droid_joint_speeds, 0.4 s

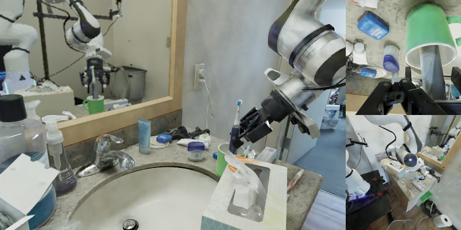R joints -6 12 -14 -136 82 143 -130, 544 -108 116, 52 41 -75, -62 78 1, 60. Camera 242 426 386, 68 -65 -33, -68 -73 4

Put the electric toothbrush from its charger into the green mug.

[-0.12, -0.45, -0.14, -0.22, -0.52, -0.12, 0.30, 0.10]
